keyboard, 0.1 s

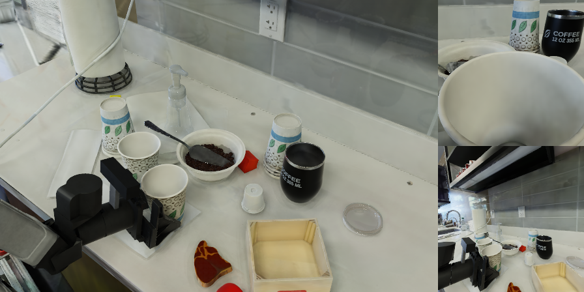R -110 672 594, 75 22 62, 64 0 -77, 74. Camera 696, 0 64 77, 100 0 0

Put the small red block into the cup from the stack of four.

> a6 r4 s6
